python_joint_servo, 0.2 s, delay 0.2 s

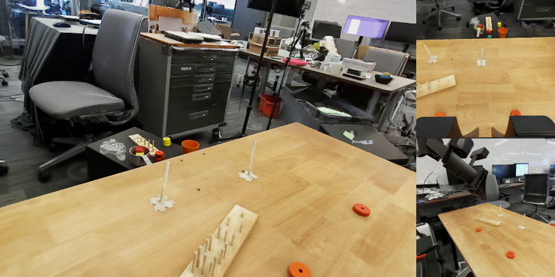R joints 3 73 70 -35 0 1, 354 19 265, 79 4 -61, 4 -100 -1, 17. Camera 292 550 385, 67 -60 -43, -61 -78 13
arm.servo_j([0.056, 1.268, 1.225, -0.615, 0.004, 0.015])
arm.gripper.move(0.017)

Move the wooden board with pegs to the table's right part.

arm.servo_j([0.196, 1.395, 1.132, -0.469, 0.067, 0.068])
arm.gripper.move(0.022)
